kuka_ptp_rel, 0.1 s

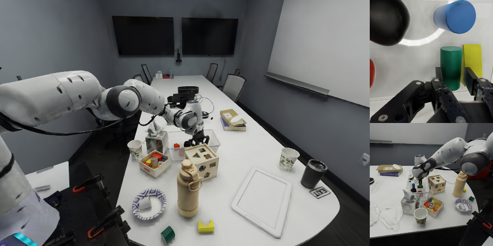R joints 14 83 -20 -48 17 137 127, 791 30 38, 14 -11 -98, 78 -60 18, 36. Camera 158 -478 657, 61 64 -46, 72 -69 0

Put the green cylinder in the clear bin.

PTP_REL {A1 -0.01, A2 0.03, A3 0.01, A4 0.08, A5 -0.01, A6 0.02, A7 0.01}
GRIP(43.1)
